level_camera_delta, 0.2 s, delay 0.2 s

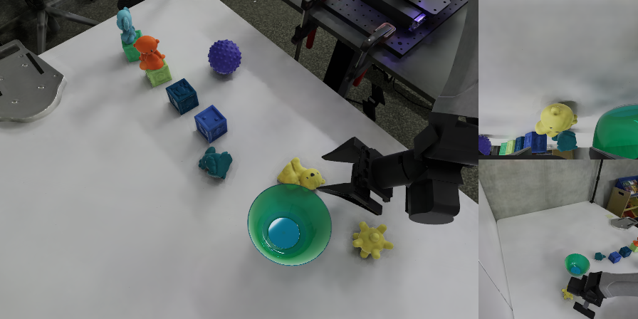R 165 556 250, -58 80 14, -27 -2 -96, 69. Camera 627, -1 89 45, 100 1 0

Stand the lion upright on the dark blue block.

R483531503502498500501
